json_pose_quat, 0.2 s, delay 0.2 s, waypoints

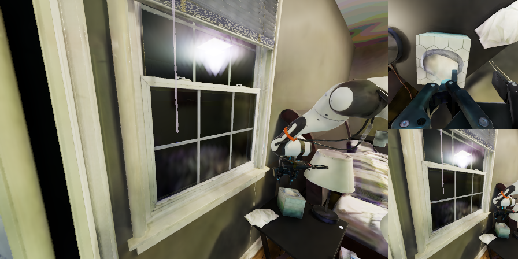R 369 -441 204, -1 -1 -100, 82 57 -1, 57. Camera 217 514 706, 70 -69 -20, -70 -71 0
{"arm": {"position": [0.369, -0.441, 0.204], "rotation": [0.002, -0.462, -0.887, 0.005], "gripper": 0.057}}

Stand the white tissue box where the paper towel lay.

{"arm": {"position": [0.375, -0.461, 0.197], "rotation": [0.000, -0.498, -0.867, -0.002]}}
